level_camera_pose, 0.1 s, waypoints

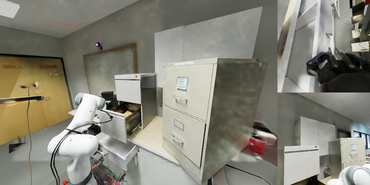R -440 815 848, 71 69 9, -45 56 -70, 20. Camera 734, -1 23 97, 100 5 0
R390704462571569509455556430020

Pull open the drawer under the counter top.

R387699461571570507453554430038
